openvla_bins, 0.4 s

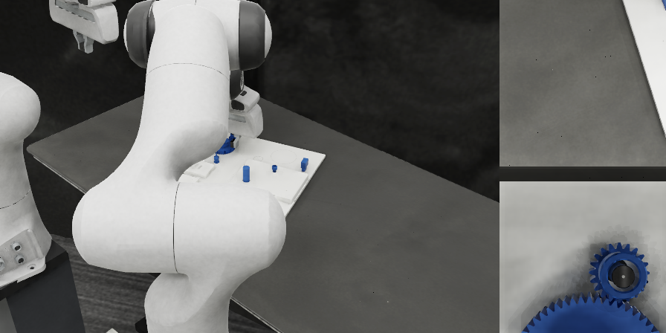R -66 -64 1526, 0 82 57, 91 24 -35, 50. L -355 -260 1353, -4 84 54, 73 39 -56, 0. Camera 840, 0 -82 -57

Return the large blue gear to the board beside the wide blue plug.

128 128 128 128 128 128 165 128 128 128 128 128 128 0
